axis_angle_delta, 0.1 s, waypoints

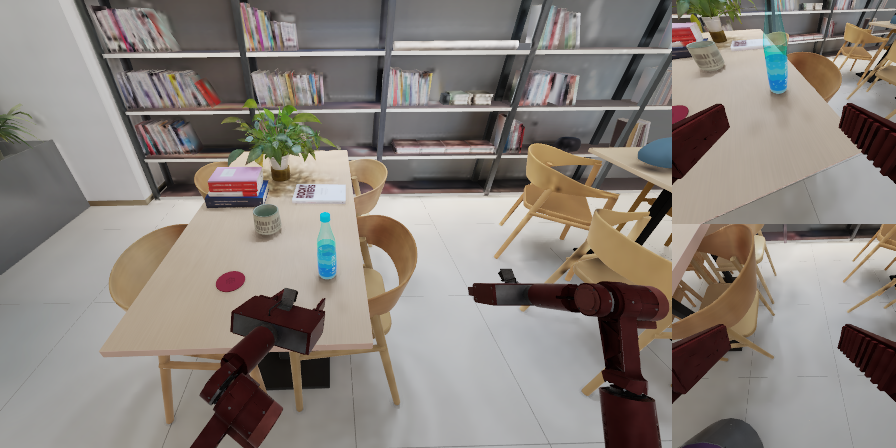R 613 -396 104, 71 1 -71, 0 -100 -1, 92. L 557 82 140, 86 -28 -43, -30 -95 0, 92. Base. Camera 96 1 672, 82 0 -57, 0 -100 0

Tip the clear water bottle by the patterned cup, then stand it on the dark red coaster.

right position: 0.0 0.1 -0.1; rotation: 0.91 -0.34 0.25 0.3
left position: 0.0 -0.1 0.0; rotation: -0.73 -0.62 0.29 0.2
base: 1.5 -0.2 0.0
